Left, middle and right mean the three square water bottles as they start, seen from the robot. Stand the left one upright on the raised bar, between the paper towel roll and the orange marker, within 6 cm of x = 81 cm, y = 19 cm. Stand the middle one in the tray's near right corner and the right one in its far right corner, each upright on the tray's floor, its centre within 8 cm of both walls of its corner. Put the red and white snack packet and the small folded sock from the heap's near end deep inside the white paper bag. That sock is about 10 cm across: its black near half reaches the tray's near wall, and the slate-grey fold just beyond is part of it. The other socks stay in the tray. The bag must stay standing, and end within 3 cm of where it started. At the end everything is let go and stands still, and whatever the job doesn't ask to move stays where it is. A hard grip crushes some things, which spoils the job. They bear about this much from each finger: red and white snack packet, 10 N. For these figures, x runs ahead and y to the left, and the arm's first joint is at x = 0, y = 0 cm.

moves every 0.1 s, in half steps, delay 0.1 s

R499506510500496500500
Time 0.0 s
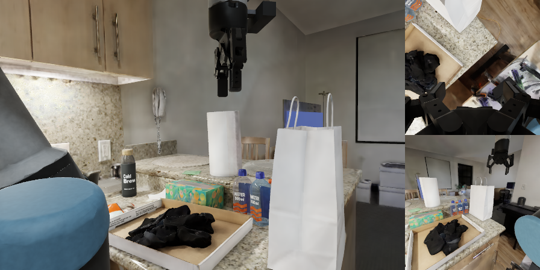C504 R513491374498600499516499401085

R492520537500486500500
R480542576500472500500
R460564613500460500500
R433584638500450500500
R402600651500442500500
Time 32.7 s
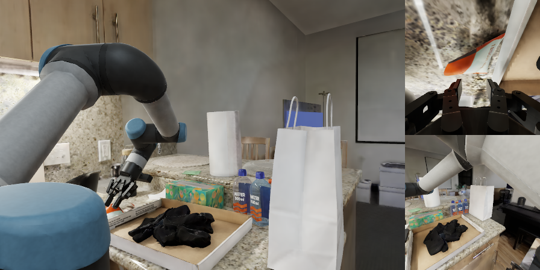C504 R416577469463573443584500446038

R501530498
R500528500
R500520500
R500512500
R500506500
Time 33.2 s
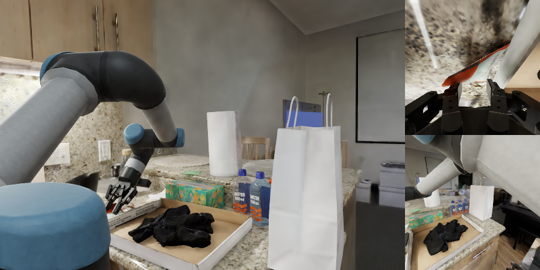C504 R416581469465573441586500449038

R492506504
R487506507
R485506508
R487504507
R487504507
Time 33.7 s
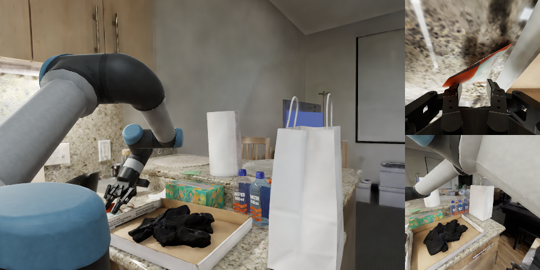C504 R414581470465573441586500449038

R487504507
R489506507
R489506507
R492506506
R491504503
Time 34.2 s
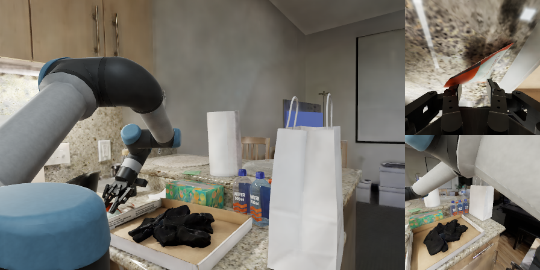C504 R412582472465573441586500449038

R492504504
R492504504
R494506505
R493506502
R493506502
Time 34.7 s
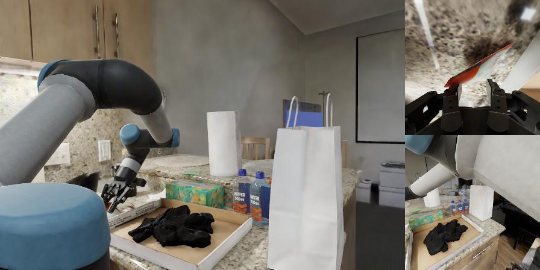C504 R411581473465573441586500449038

R495504503
R495504503
R495504503
R493506502
R495506503
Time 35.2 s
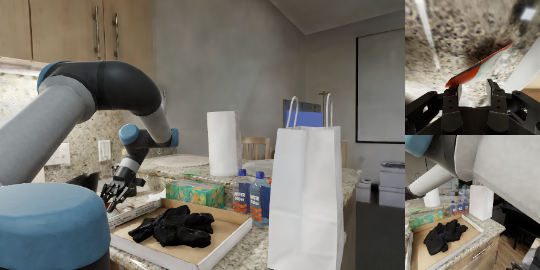C504 R409581473465573441586500449038

R495504503
R495504503
R493504502
R494506500
R496506499
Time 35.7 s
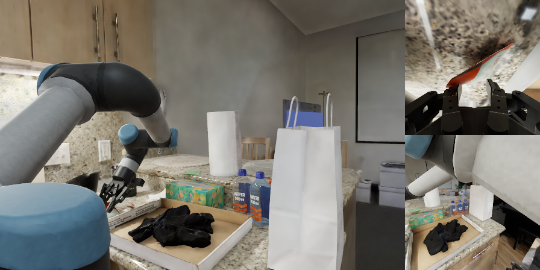C504 R408581474465573441586500449038

R498506499
R500506500498500499540
R500506500498500499540
R500506500500500500540
R498504499500502500534
